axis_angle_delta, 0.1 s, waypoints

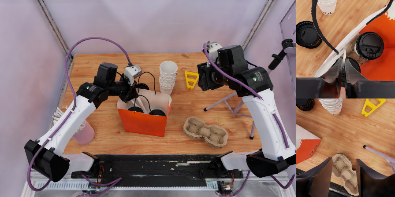R 280 -193 341, 67 27 -70, 38 -93 1, 37. L 279 88 253, 41 -71 -57, -82 -57 11, 4. Camera -166 22 945, 52 2 -85, 0 -100 -2

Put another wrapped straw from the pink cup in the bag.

right position: 0.0 0.0 0.1; rotation: 0.38 0.16 0.91 0.8; gripper: 3.6
left position: 0.0 0.0 -0.1; rotation: -0.61 -0.79 0.05 0.8; gripper: 0.1
